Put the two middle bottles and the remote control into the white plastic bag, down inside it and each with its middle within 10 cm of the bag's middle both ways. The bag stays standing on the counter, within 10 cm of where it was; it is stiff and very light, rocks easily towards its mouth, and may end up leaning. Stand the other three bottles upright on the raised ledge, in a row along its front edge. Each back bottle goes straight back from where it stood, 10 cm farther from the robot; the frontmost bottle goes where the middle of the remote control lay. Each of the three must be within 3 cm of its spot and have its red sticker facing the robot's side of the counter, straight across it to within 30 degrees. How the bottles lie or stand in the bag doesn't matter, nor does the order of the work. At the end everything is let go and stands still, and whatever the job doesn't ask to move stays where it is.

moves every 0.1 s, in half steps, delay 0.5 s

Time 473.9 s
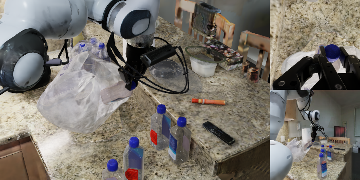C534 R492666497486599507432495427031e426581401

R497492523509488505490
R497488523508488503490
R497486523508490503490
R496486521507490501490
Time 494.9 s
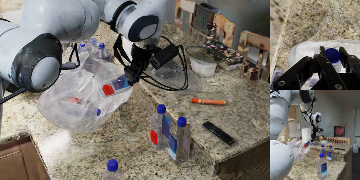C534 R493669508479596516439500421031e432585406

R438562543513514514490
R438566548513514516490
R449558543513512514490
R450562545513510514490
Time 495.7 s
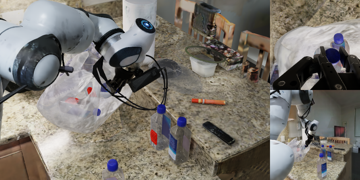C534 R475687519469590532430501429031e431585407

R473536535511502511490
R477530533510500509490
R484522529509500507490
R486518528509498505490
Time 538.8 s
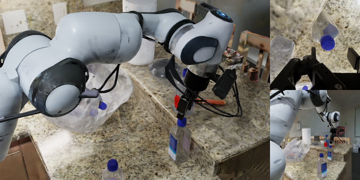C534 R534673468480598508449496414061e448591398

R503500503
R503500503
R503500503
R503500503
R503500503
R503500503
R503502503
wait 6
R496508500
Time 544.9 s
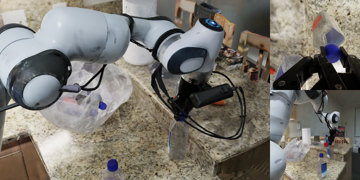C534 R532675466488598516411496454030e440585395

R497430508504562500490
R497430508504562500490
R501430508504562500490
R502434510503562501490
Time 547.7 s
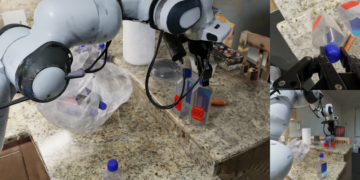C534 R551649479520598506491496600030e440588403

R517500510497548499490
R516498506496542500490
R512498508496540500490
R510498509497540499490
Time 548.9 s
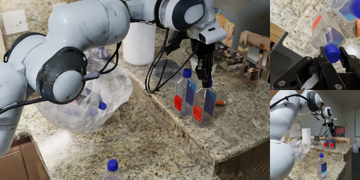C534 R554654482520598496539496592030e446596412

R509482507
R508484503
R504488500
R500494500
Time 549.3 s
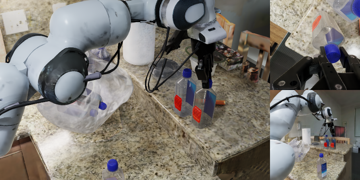C534 R554654482519598493542498591030e447597412

hold
hold
hold
hold
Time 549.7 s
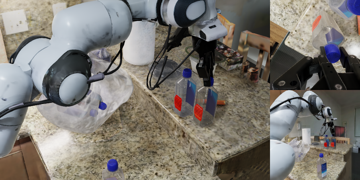C534 R556652483519598493543498590030e448599414

hold
hold
hold
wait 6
R500502500
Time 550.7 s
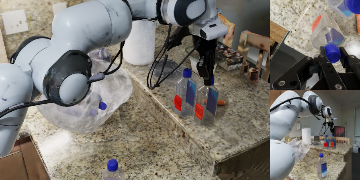C534 R556652483520598493543498590030e448599414

R500508500
R500514500
R500518500
R500514500
R500506500503500497521
R500506500501500497521
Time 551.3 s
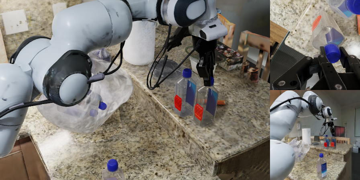C534 R555652482519598493543498590030e448599414

R500506500502500499521
R500504500502500499513
hold
hold
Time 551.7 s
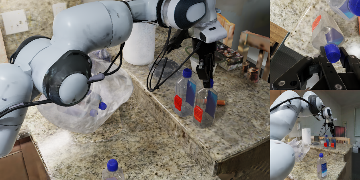C534 R555654482519598493543498590030e448599414

R499496498
R499496498
hold
hold
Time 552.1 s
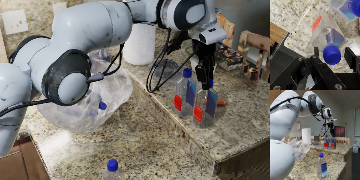C534 R555655483519598493543498590051e447598413

hold
hold
hold
hold
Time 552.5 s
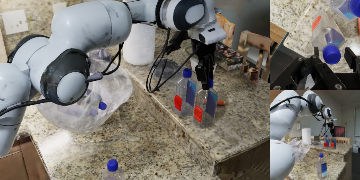C534 R555655483520598494543497590051e447598413

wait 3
R496474500
R492448497500504500500
R470440480
R447438462499506503500
R427448446498506505500
R411468433496506506509
R402488426496506506509
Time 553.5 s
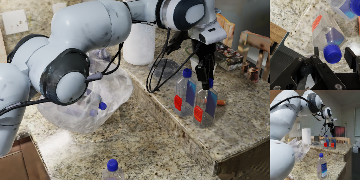C534 R555654482520598494543497590051e446597412

R398502423496506506507
R417506437497506503500
R420512438
R422516437498504501500
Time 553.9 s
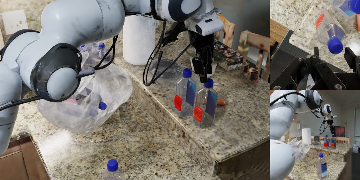C534 R551645479521598494545496589052e442592409

R416518433498506501500
R430514443
R430516441
R429518439499504498500
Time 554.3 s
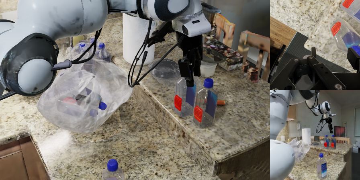C534 R540644470518598492547498588060e432584401

R423522435
R437518444
R437520442498504496500
R436522440
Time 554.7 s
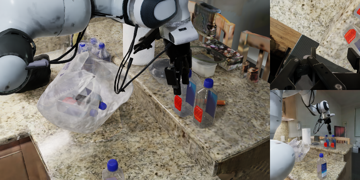C534 R529647462516598491550500587060e423578394

R432526435498506496500
R444520445
R444522443
R442526440497504497500
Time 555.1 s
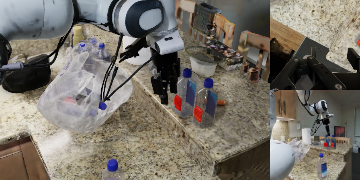C534 R520650455515599491551500586060e414575387

R438530435497504497500
R451524445497504497500
R451524445498504494500
R448526444498504494500
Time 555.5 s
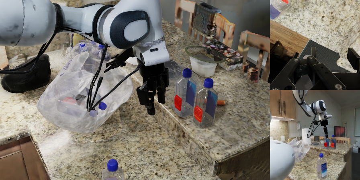C534 R510655448514599491553500585060e406573381

R442530440498504494500
R453522450498502494500
R450522449498502494500
R452522448498504494500
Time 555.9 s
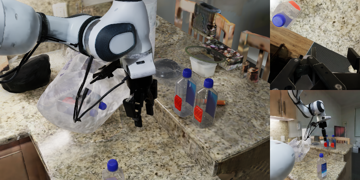C534 R501660441512599490555502583060e398573375

R452524448498504494500
R456522451498504494500
R472512464498502494500
R479506470498502494500
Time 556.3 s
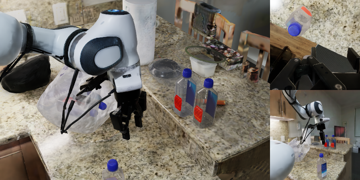C534 R492665434511599490557502582060e391574369

R485502476498502494500
R488502477498502494500
R491500480
R493500483
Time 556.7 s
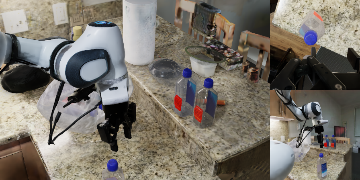C534 R484670427511599489558503581060e383576364

R496498484
R496498486e487508486
R496496486e487508486
R501494487
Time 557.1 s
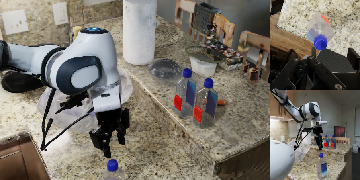C534 R480673424511599489559503581060e379578362

R505492491
R508490494
R512490497
R513488499
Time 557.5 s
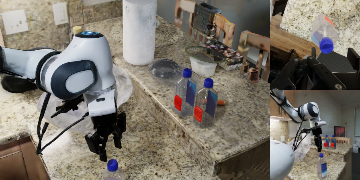C534 R478674422511599489559503580060e376579360

R513488499
R511490500
R507490501
R505492502
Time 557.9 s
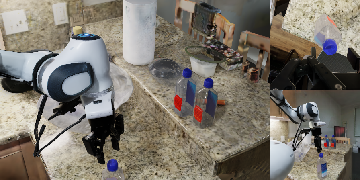C534 R476675421511599489560502580060e375579359

R503494503
R502496504
hold
hold
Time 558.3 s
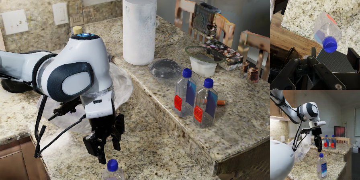C534 R477674420513598488559502580060e375580358

hold
hold
hold
hold
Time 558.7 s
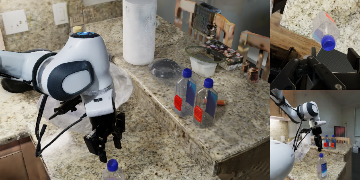C534 R478673421514598489559501581060e375580358

R499512498
R501522497
R503532497
R503538497
R505540496
R506538498
R504530498
R504526498
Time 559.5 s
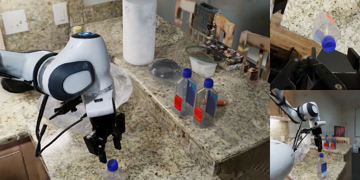C534 R478674420513598488559502580060e376579359

R504526498
R505526496
R505528496
R505524496
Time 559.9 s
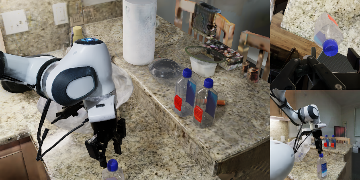C534 R478678420511598487559504580060e378578360

R505518496503500497460
R505512496503500497460
R506510498503500497460
R506508498503500497460
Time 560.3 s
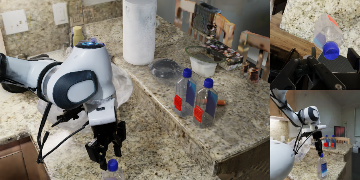C534 R478681420511598487559504580060e379578361

R506508498503500497463
R503508497503500497470
R502508495501500497470
R500508496501500497470
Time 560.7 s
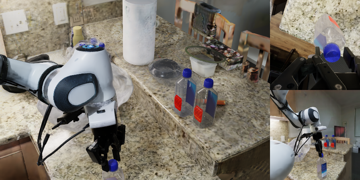C534 R478682420511599487559504580042e379578361

R498508494
R496508495
R496508495
R496508495
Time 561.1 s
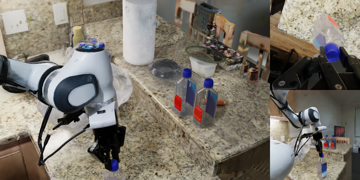C534 R479682420512599488559503580031e379578361

R496508495
R496508495
R496508495
R496508495
R494508496
R494508496
R494508496
R494508496
R507492501500492500490
R518476507500482500490
R540450518500466500490
R560426529498454501490
R578412541499446503490
R585408547497444503490
R589414547496442506490
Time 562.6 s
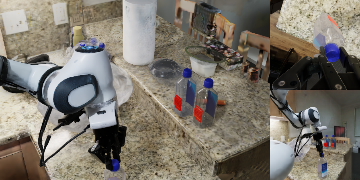C534 R479682420513598488559502581031e379578361

R593420546494442507490
R593432546494444507490
R590440545494446507490
R572452541494456507490
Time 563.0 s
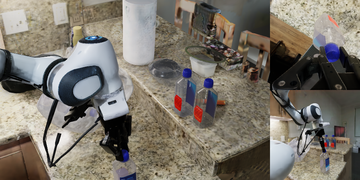C534 R487674423518598493542499591031e382577361

R570456542495456509490
R570456547495456509490
R562458545498460510490
R568458548499458509490
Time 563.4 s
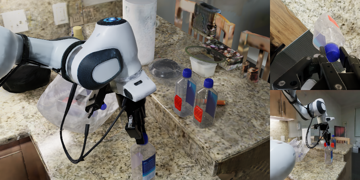C534 R501664428520598497517499599031e390575364

R571458550499456509490
R564460549499460509490
R569460551499458509490
R572460557499456509490
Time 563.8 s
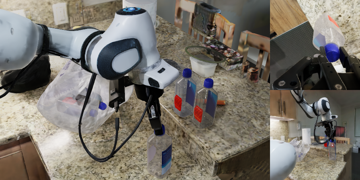C534 R513659432521598498497502600031e399573369

R566462553501458508490
R570462557501458508490
R572464563501454508490
R562466561501458508490
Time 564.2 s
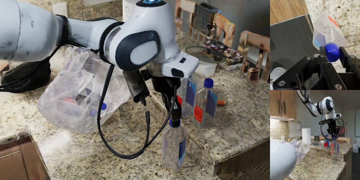C534 R524654436521598501479504598031e407573375

R568468565501456508490
R573470569500454506490
R564472564500458506490
R568476569500456506490
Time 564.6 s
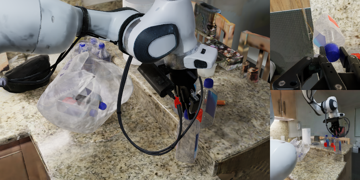C534 R534651440520598504462504592031e415574382

R571478572503454507490
R564480569503458507490
R566482574502456506490
R561486578502456506490
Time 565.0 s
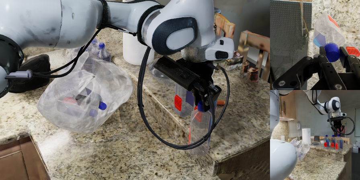C534 R545649446518598507445504584031e424578390

R555486579504458505490
R541486567505466507490
R531490563505466507490
R522490558507466506490
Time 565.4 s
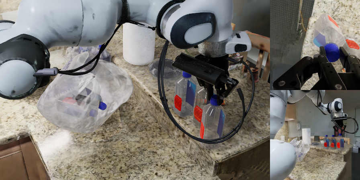C534 R555648451516598509431505573031e434583398

R515490557507466506490
R510490554507468506490
R506488550507472506490
R500490546508472503490
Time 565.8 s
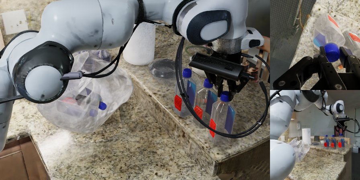C534 R564649457514599509421505561031e444591404

R494492544508472503490
R487494540509472505490
R485494541509472505490
R485490537509478505490
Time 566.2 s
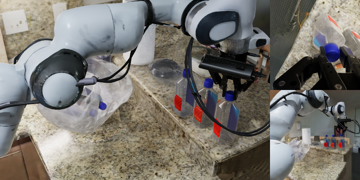C534 R568651461512599510415505552031e450596406

R482488536509484505490
R482488534509486505490
R482488534508488508490
R482488534508488508490
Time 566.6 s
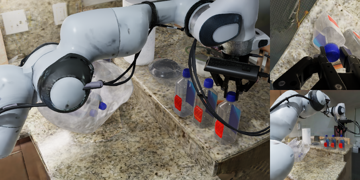C534 R569653462512599511411506544031e452599407

R482488534509490507490
R487488527506492504490
R492488516505494502490
R496490506
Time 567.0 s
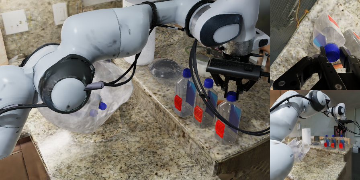C534 R570653463511599511409506541031e453599407

R498494501
hold
hold
hold
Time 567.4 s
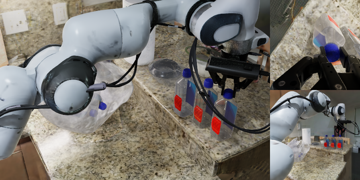C534 R568653466508599515407502538031e454600408

hold
hold
R499506498
R497512499
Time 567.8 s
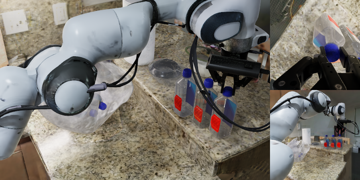C534 R568651467508598516407502536031e454601408

R497518499
R497522499
R500518500
R503512501499500498520
R502512499499500498520
R502512499499500498520
R502510499499500498512
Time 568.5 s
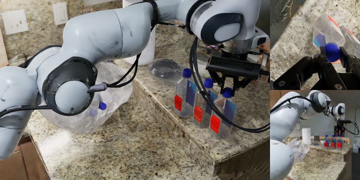C534 R567653467507599516407501536031e454601408

R502506499
R502504499
hold
hold
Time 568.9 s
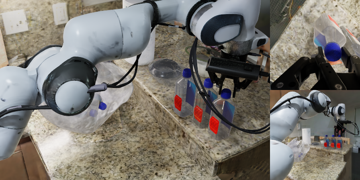C534 R567653467507599515407501536043e454601408

R497498499
R496496500
R495496498
R497496497
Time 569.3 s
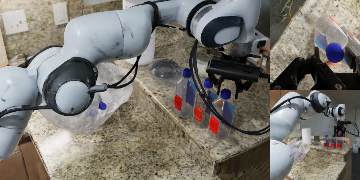C534 R568655467507599515407501537051e454601408

R496496495
R498498494
R498498496
R501500497
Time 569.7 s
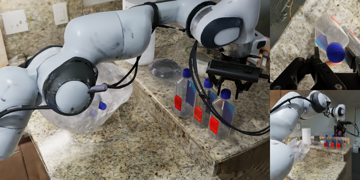C534 R568655467507598516407501536051e454601408

hold
hold
hold
R497476497
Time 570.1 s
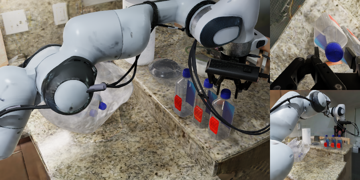C534 R567654467507598516407501536051e454600408

R493450494
R460420482500502500539
R427400472500502500539
R405408466501502502536
